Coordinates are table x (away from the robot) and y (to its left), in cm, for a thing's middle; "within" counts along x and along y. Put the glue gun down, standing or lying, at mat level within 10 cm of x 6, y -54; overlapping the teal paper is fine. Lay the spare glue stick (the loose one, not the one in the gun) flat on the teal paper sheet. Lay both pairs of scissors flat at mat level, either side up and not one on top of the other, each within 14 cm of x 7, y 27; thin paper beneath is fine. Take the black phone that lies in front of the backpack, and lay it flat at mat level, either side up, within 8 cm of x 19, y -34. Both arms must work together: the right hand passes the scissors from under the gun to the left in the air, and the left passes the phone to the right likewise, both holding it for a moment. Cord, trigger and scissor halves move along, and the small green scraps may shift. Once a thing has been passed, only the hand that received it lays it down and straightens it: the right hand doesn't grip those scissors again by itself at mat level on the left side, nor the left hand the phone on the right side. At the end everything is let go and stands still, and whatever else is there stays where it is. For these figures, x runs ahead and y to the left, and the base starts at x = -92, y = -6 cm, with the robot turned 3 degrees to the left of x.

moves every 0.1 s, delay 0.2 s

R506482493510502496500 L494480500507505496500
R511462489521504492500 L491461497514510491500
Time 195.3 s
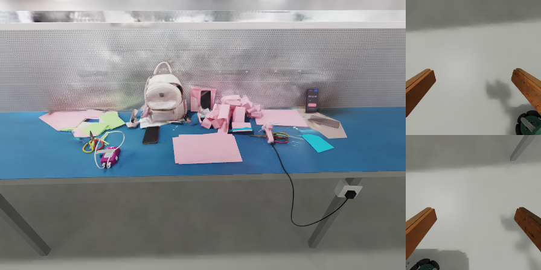C534 R606720318500587549600501497072e612643204 L397725300499587550600503497072e389640189 E500536

R515451478525501496500e498482432 L484446494515514490500
R519441474529498499500e497474427 L482434493514517488500
R524437473527492503500 L482433495508518490500
R525438470523487508500 L485436497503517492500
R528436474517484509500 L492434505498515496500
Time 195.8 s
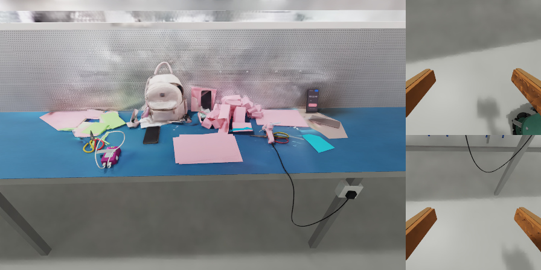C534 R613695311503557582600497498072e614634178 L391696301529569567595487473072e355621183 E500536

R526438476510482510500 L498434508493514500500
R522435479503480509500 L510436519489511505500
R521434481498480508500 L520444526485509510500
R517432485491478507500 L527444537487506511500
R515430488486478506500 L529450540489504512500
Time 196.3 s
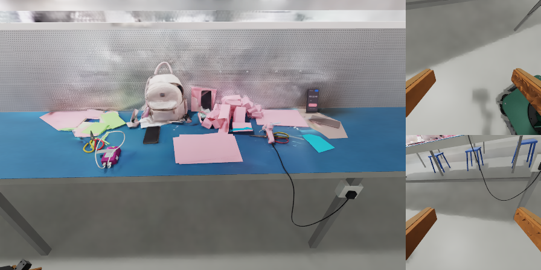C534 R626660297466536587594517530072e653605164 L390659309544574550587480454072e319577213 E500536

R507459494492487501500 L515470525495503509500
R501463503487487500500 L523479525496499510500
R499440509478481504500 L539470537494493509500
R488444525475482499500 L547469540498492510500
R488477520485491497500 L524486522500494506500
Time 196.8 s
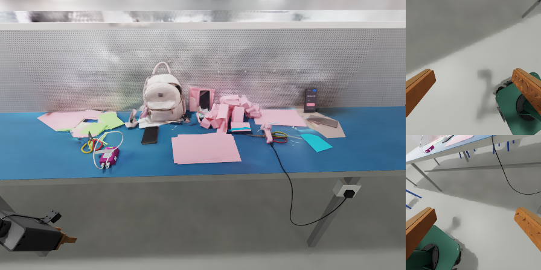C534 R632629295437549560578538550072e686555185 L406637327531587537590486458072e331530262 E500536

R485477523487491497500 L528486520500494504500
R489479519487494498500 L519490516500493503500
R482481530490498492500 L530484521503491504500
R484488524490501491500 L520490516501490503500
R475480535489500488500 L531485520502491504500
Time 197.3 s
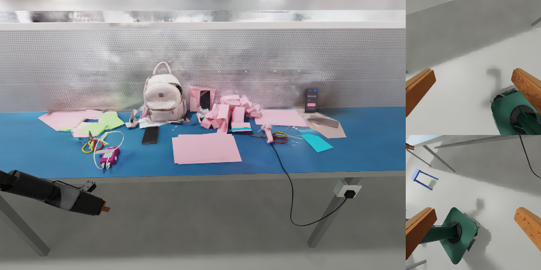C534 R625614307433567531572551546072e689530218 L423626342517589541596494472072e362510280 E500536

R464481547485506481500 L535480527503484503500
R455480555489508475500 L537480524504488503500
R451484553492512472500 L516492511502493502500
R448486554496515471500 L502500501
R457491542499512476500 L496502499
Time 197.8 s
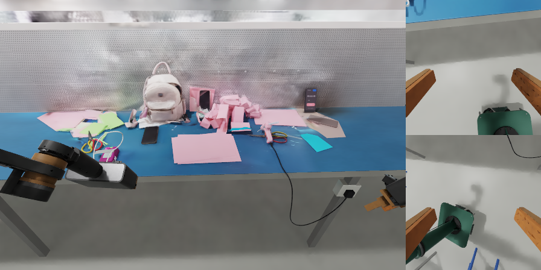C534 R606605333470594518595527518072e668511257 L442617353504587548600499493072e390501286 E500536

R466494531501509481500 L495502500
R482497515501505490500 L496502500
R494498503
hold
hold
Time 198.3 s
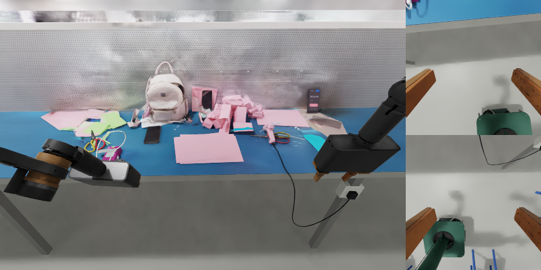C534 R592603347500598520600500502072e633495278 L441617353504587548600499494072e392501286 E500536

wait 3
B505499500
B510499500
B515498501
B518498501
B519497501
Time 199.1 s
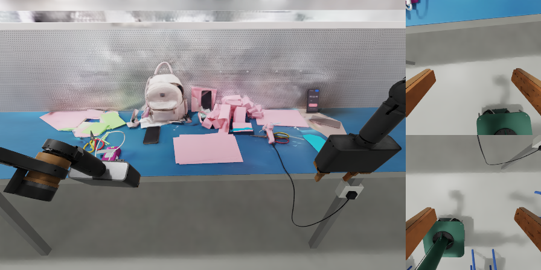C534 R592603347500598520600500502072e633495278 L440617354503587548600499494072e392501287 E500536

B519497502
B519497502
B519497502
B519497501
B519497502
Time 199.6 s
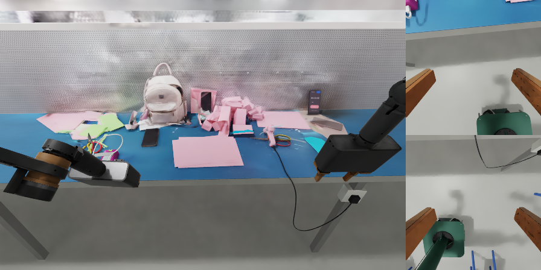C534 R590602348500598520600500501072e631494279 L439616356504587548600499493072e389500289 E500536

B519497502
B519497502
B519497502
B519497502
B519497502
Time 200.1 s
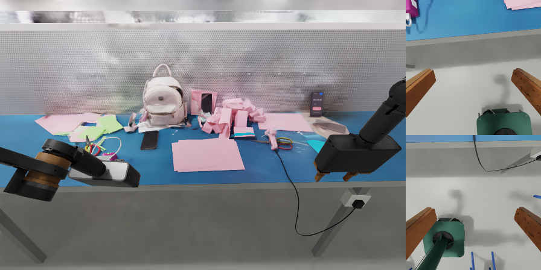C534 R594603345500598520600500501072e635495276 L442617353504587548600500493072e393501286 E500536

B519497502
B519496502
B519496502
B519496502
B519497502
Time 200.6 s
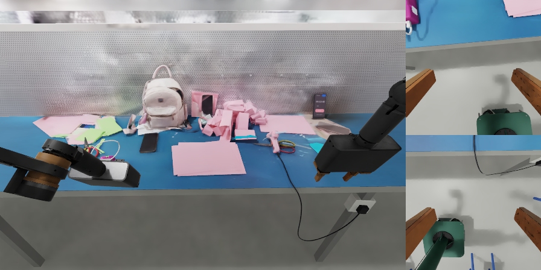C535 R590607345500598520600500501072e631499276 L439621353504587548600500493072e389505287 E500536

B519497502
B518497502
B518497502
B518497502
B519497501
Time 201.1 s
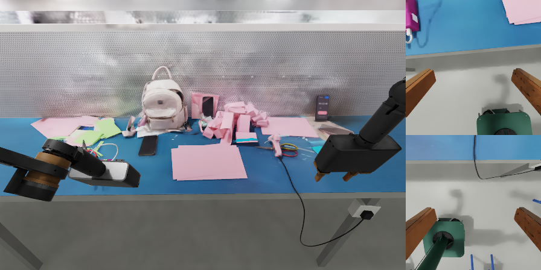C535 R595603346500598520600500502072e636495277 L443617353503587548600500494072e394501286 E500536

B519497502
B519497502
B519497502
B519497502
B519497502
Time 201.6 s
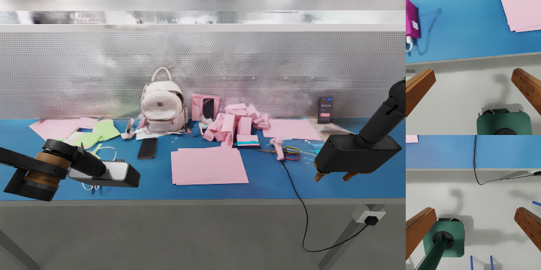C534 R591602343500598520600500501072e632494274 L440616351504587548600500493072e390500285 E500536

B519496502
B519496502
B519496502
B519497502
B519497502
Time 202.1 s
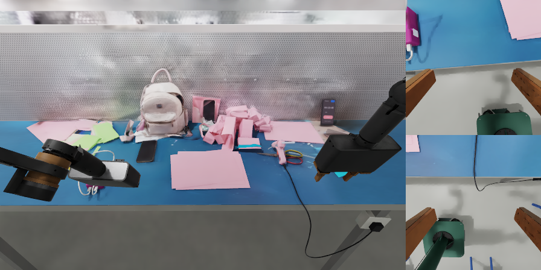C534 R588600349500598520600500501072e628492280 L436614357504587548600500493072e387498291 E500536

B519497502
B519497502
B519497502
B519497502
B519497502
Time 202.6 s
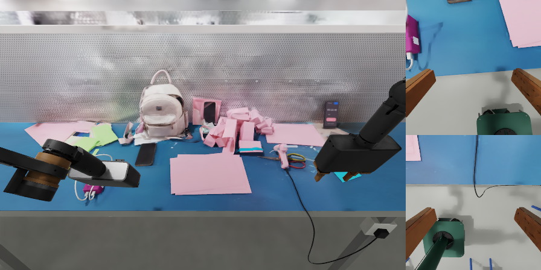C535 R590606345500598520600500501072e630499276 L438621354504587548600500493072e389505288 E500536

B519497502
B519497502
B519497502
B518496502
B518496502
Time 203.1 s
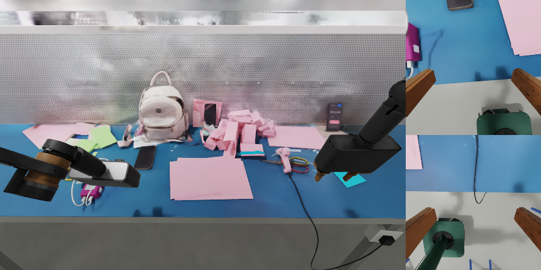C534 R590607350500598520600500500072e630499280 L439621359504587548600500492072e389505292 E500536

B518496502
B519497502
B519497502
B519497502
B519497502
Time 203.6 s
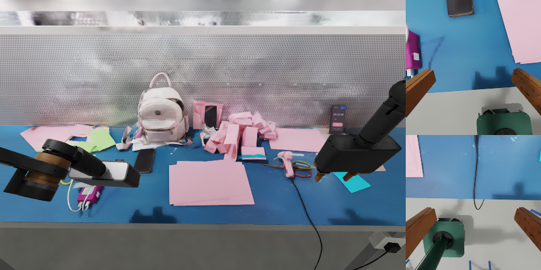C534 R588605350500598520600500501072e629497281 L436619358504587548600500494072e387503291 E500536

B519497502
B519497501
B519497502
B519497502
B519497502
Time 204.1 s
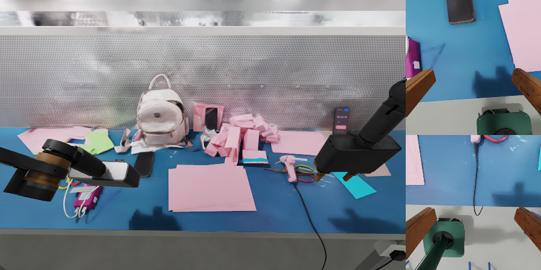C534 R585604348500598520600500500072e625497278 L434619357504587548600500492072e384503291 E500536

B519497502
B519497502
B519496502
B519496502
B519496502
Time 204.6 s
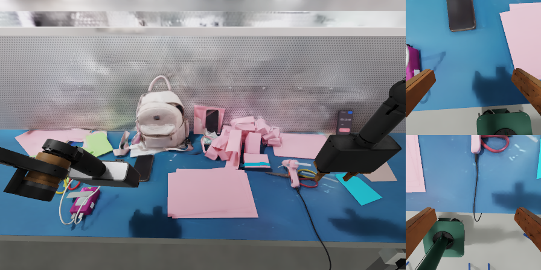C535 R590601342500598520600500501072e631493273 L438615350504587548600500493072e389499283 E500536

B519497502
B518497501
B518497502
B518497502
B519497502
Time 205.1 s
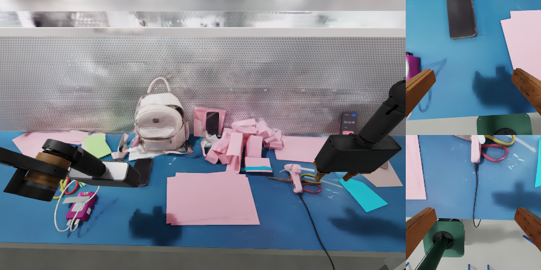C535 R590604346500598520600500501072e630496276 L438618354504587548600500493072e389502287 E500536

B519497502
B519497502
B519497502
B519497502
B519497502
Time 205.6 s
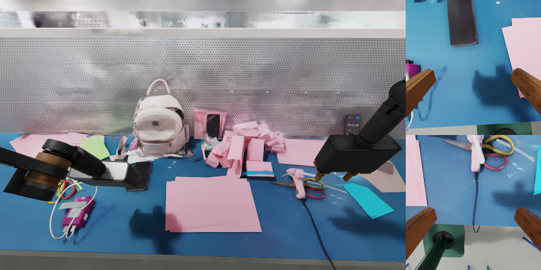C534 R590605347500598520600500500072e630498278 L439619356504587548600500493072e389504289 E500536

B519496502
B519496502
B519496502
B519497502
B519497502
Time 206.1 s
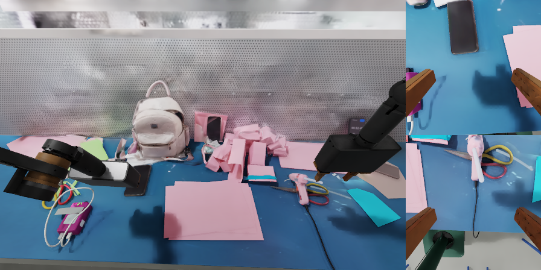C535 R590603345500598520600500501072e630495276 L438617354504587548600500493072e389502287 E500536

B519497502
B519497502
B519497502
B518497502
B518497502
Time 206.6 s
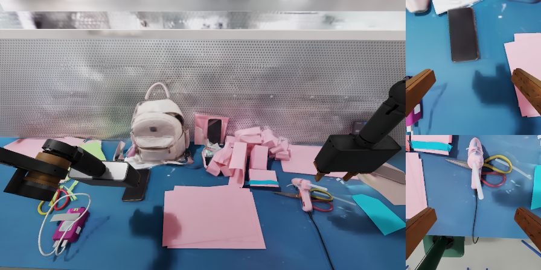C534 R594601349500598520600500501072e634493280 L442615357504587548600500493072e393499290 E500536

B518497502
B519497502
B519497502
B519496502
B519496502
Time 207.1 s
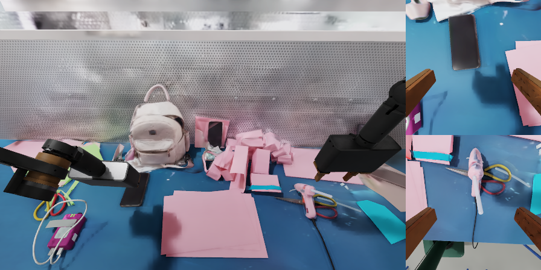C535 R585601346500598520600500500072e625493276 L434615355504587548600500492072e384499289 E500536

B514497501
B509498501
hold
hold
hold
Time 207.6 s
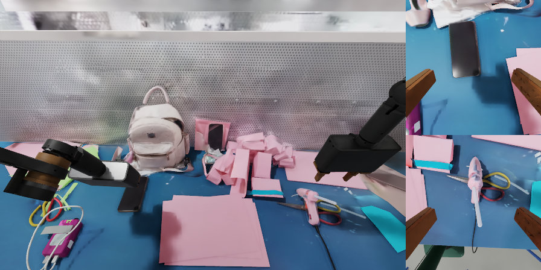C535 R587606342500598520600500501072e627498272 L435620350504587548600500493072e386504283 E500540

E500605
E500605
E500558
E500513
hold
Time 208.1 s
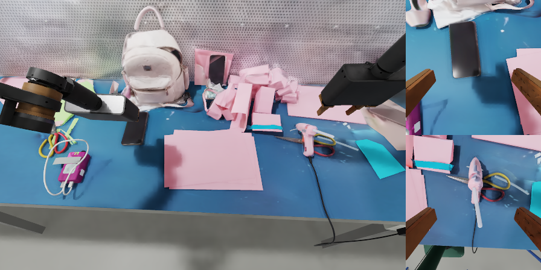C553 R591600344500598520600500502072e632492275 L439614350503587548600500494072e391498283 E500555

hold
L496505506499500500460
L492511513499500500460
L487518520499499500460
L483524524498498500460
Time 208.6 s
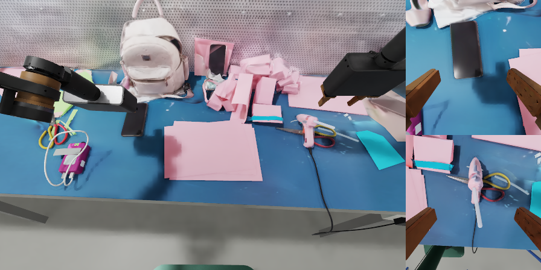C556 R591599344500598520600500502072e632491275 L437615353503588548600500495051e390500285 E500557

L483525525498498500460
L484524524499499500472
L483524524499499500483
L482525525498498500494
L483525524
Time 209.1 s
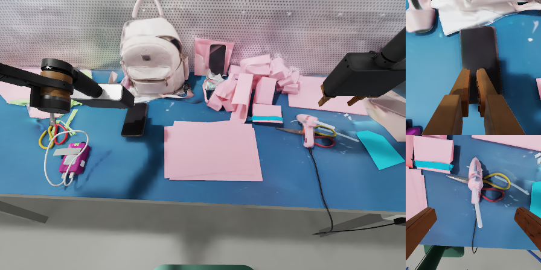C556 R591599344500598520600500502072e632491275 L429626365502589546600500497003e389510291 E500557

L485524523499498500500
L489517516
L493511510
L497505504
L500502500
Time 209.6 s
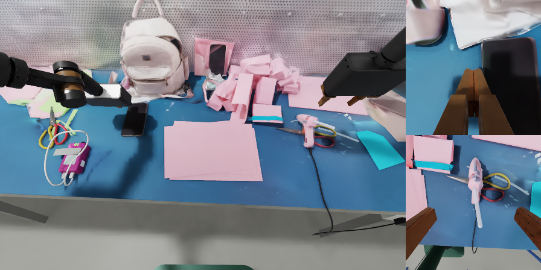C556 R591599344500598520600500502072e632491275 L421637376500590544600500499000e387523296 E500557

hold
hold
L501505503499500500500
L503511505
L503515504
L502515502
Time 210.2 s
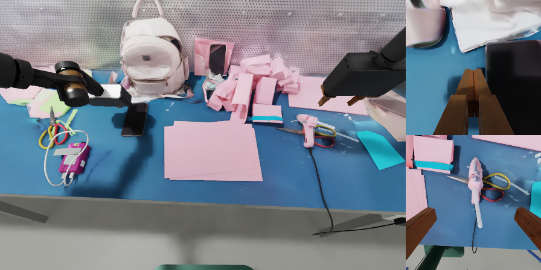C556 R591599344500598520600500502072e632491275 L420640378500590543600500500000e387526297 E500557

L501513500
L500510500
L506504496
L511501492
L514500489
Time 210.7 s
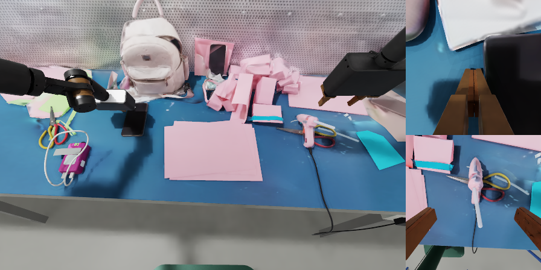C556 R591599344500598520600500502072e632491275 L422646378500590543600499500000e390530298 E500557

L514499489
L515499488
L516499487
L516499488
L516500489
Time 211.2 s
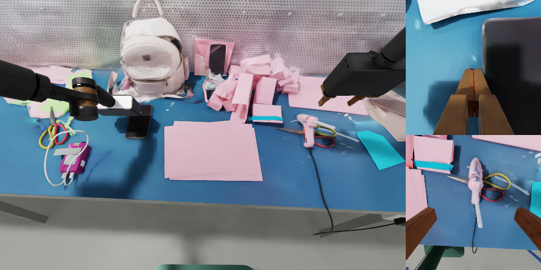C556 R591599344500598520600500502072e632491275 L429647371500590543600500501000e394527298 E500557

L513500490
L511499492
L505489496
L499479500
L510481514502499500500
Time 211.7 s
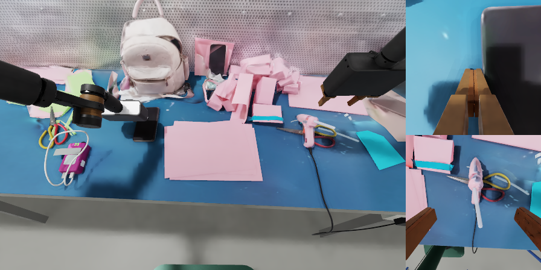C556 R591599344500598520600500502072e632491275 L435646367500590543600500500000e398526298 E500557

L522487526
L527493527502501500500
L527495527503501499500
L519497518
L511498511501500500500
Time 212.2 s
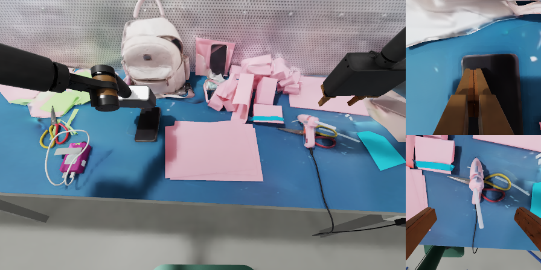C556 R591599344500598520600500502072e632491275 L443638377500589546600500500000e402526298 E500557

L506500504
L502501501
hold
hold
hold
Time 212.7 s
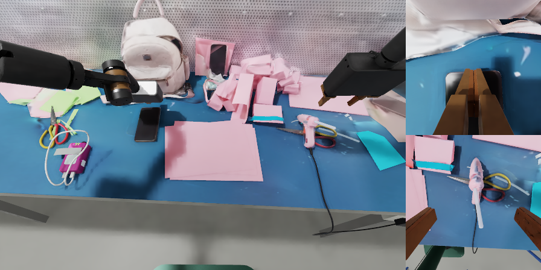C556 R591599344500598520600500502072e632491275 L447637382500588547600500500000e406531299 E500557

hold
R500500500500500500464 L500506505501499500540
R500500500500500500464 L500511510501497500540
R500500500500500500474 L500516508501497500532
R500500500500500500485 L501518506501499500520
R500500500500500500495 L500516502500500500509
R500500500 L500512501
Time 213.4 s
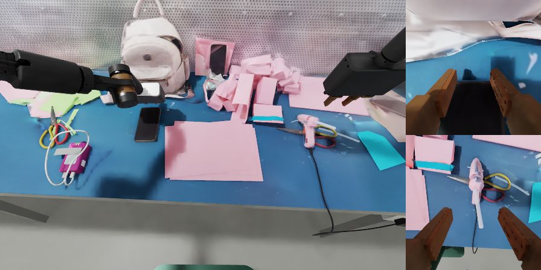C556 R591599344500598520600500502040e632491275 L448642385499587549600499503035e408535300 E500557

L500506496
L500502492
L500500483
L501499477
L501500467499501501500
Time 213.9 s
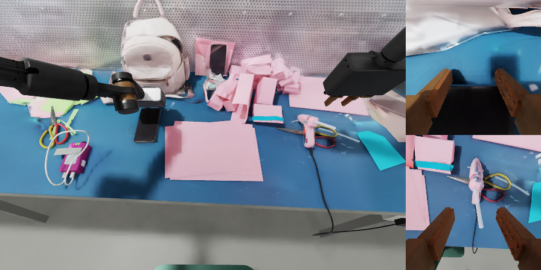C556 R591599344500598520600500502038e633491275 L449645383499587549600499503039e409536300 E500557

L501500460
L501498459500501500500
L501499459
R504503501500494500500 L500500459500502500500
R508505501500489500500 L501500458
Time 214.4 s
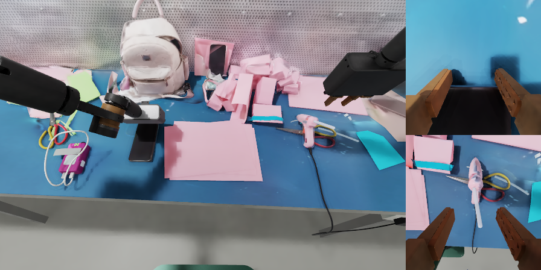C556 R591599344500598520600500502038e634492275 L449646361499587549600500501039e406526298 E500557

R516510503500481500500 L501502457
R521514505499472500500 L501501459499501499500
R523515504499472500500 L500501459
R523515504500473501500 L500501459500501500500
R522514504500473501500 L500501459
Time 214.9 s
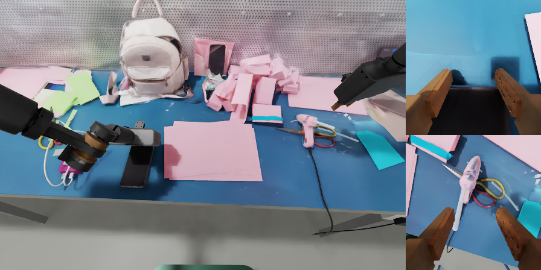C556 R600604346492598518590499544038e644499275 L450646339501587549600500499039e398525298 E500557

R522514505500473500500 L500501458499501500500
R523517505499475500500 L501502468
R523520505499477500500 L501501479
R522524504500482501500 L500494491
R521526504500487501500 L500486501
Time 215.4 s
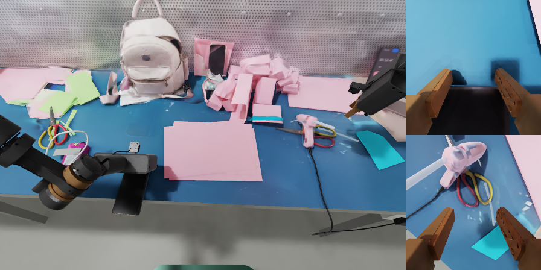C556 R611612348486598512559499581038e655511276 L450646322501587549600500497039e395526298 E500557

R520531504500492500500 L500471499496501500500
R519535504500496500500 L500459494491501500500
R519537503 L500455495491499500500
R519538503 L500456493491499500500
R513528501 L500468496494500500500
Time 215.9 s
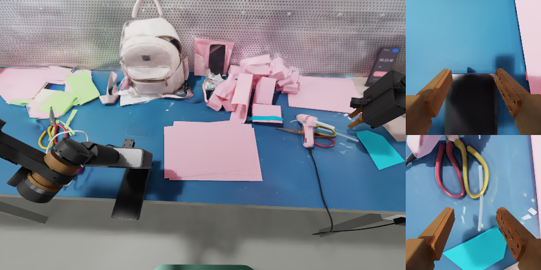C556 R622628350483598509542499591038e659522279 L449634317500592538600501497039e394513293 E500557

R508517500 L501480500497500500500
R503508500 L500492499
R500502500 L499498501
hold
hold
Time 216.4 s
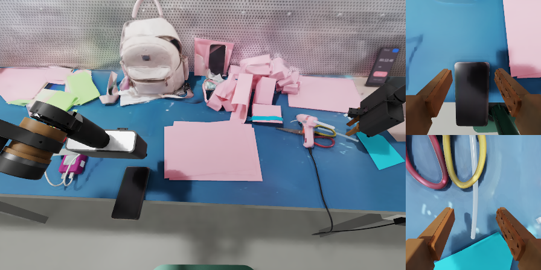C556 R627638351483598509543500591038e660529281 L449622315500595530600501497039e395499284 E500557

R499506501500501500489
R498513502500501500489
R499516501499501500495
R499517500
R499514500
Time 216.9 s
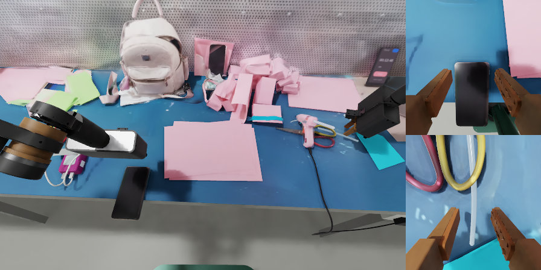C556 R627642352483598509544500590028e660531282 L449622315500595530600501497039e395499284 E500557

R499510500
R500505500
hold
hold
hold
